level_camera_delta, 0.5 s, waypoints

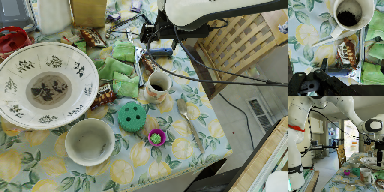R 148 557 474, 1 100 -3, -98 0 -19, 83. Camera 720, 15 88 46, 99 -17 0

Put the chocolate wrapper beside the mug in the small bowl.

R497596525503510501500
